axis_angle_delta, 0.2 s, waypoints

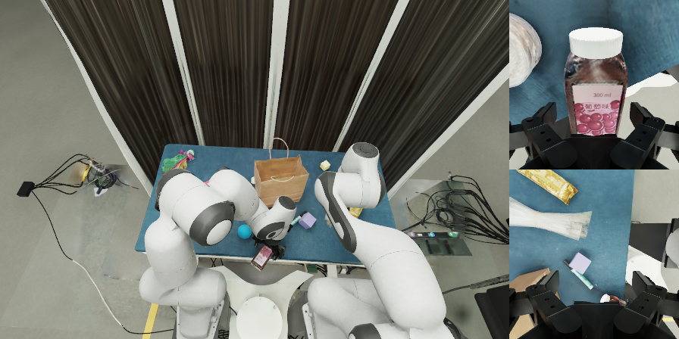R 325 -247 294, -4 -1 -100, -100 -3 4, 85. L 207 0 26, -29 19 -94, -53 -84 0, 85. Camera -133 36 1229, 53 3 -85, 7 -100 1

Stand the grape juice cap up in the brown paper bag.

left position: -0.1 -0.1 -0.5; rotation: -0.02 0.95 0.31 0.5; gripper: 4.1
